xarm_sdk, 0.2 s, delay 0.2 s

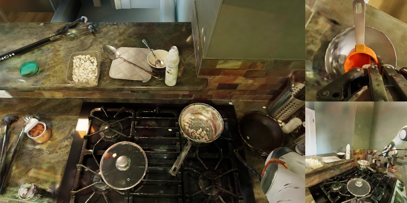R 321 -524 73, -33 -16 -93, -48 88 2, 6. Camera 230 0 875, 54 4 -84, 6 -100 -1
arm.set_servo_cartesian([321.1, -524.1, 73.4, 178.8, -21.3, -150.7])
arm.set_gripper_position(57)

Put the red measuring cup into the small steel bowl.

arm.set_servo_cartesian([324.2, -527.2, 40.6, 180.0, -20.0, -150.5])
arm.set_gripper_position(1)
